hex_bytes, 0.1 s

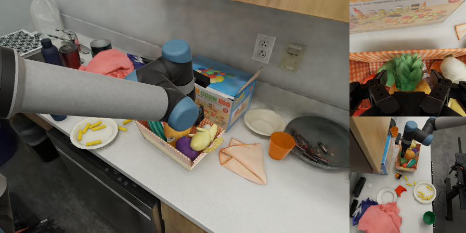R 46 567 610, 15 98 15, 71 0 -70, 74. Camera 672, 0 68 74, 100 0 0

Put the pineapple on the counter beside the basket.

8008008008008008009CA
